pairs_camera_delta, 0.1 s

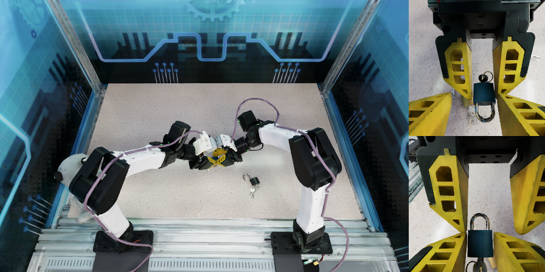R 48 88 955, -83 47 31, -25 -80 55, 24. L 25 77 948, 79 17 59, 23 81 -54, 46. Camera 938, -1 -55 -83

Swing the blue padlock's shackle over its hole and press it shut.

R: position x=-1 y=+1 z=-2 rotation rx=-0.2 ry=-0.1 rz=-0.3 grip=-24 | L: position x=-9 y=+10 z=+0 rotation rx=-1.8 ry=-3.3 rz=+1.6 grip=+1
